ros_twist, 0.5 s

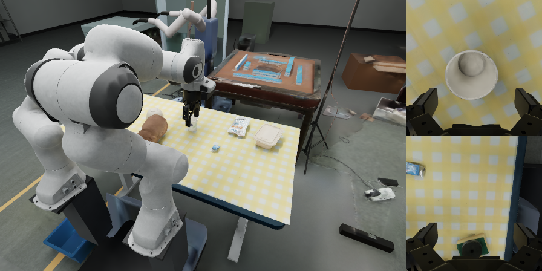R 321 -255 292, -5 2 -100, -100 0 5, 85. L 609 -115 130, 0 -2 -100, -52 -85 2, 85. Camera -395 -589 825, 73 29 -62, 37 -93 0

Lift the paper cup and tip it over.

right_twist: {linear: {x: 0.000, y: 0.000, z: 0.000}, angular: {x: 0.00, y: 0.00, z: 0.00}}
right_gripper: {position: 0.085}
left_twist: {linear: {x: 0.002, y: -0.001, z: -0.004}, angular: {x: 0.00, y: 0.00, z: 0.00}}
left_gripper: {position: 0.085}
